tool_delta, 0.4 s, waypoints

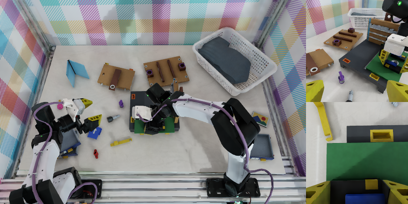R -38 904 413, -50 87 -1, -2 0 100, 52. L -233 779 417, 78 21 59, 61 -1 -80, 69. Camera 967, -1 87 50, 100 1 0

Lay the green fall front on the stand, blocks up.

R499500499500499500523 L500500500500500500501
